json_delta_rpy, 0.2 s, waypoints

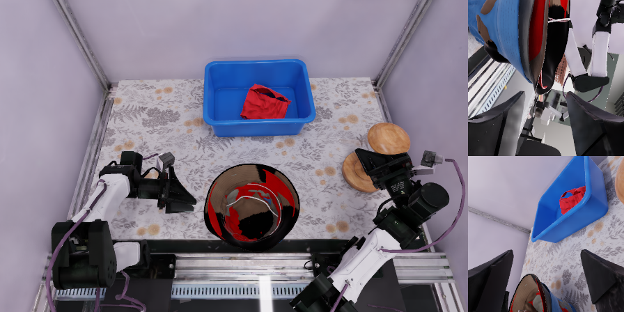R 229 -323 272, 97 24 1, 14 -53 -84, 80. L 140 149 180, 4 -96 -26, 3 -26 96, 50. Camera -186 16 976, 51 1 -86, 0 -100 -2

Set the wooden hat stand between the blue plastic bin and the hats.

{"right": {"position": {"x": 4.9, "y": -65.0, "z": -35.0}, "rotation": {"roll": 22.3, "pitch": 7.8, "yaw": -11.9}}, "left": {"position": {"x": -0.1, "y": -0.2, "z": 0.9}, "rotation": {"roll": 0.1, "pitch": 0.1, "yaw": -0.1}, "grip": 0.55}}
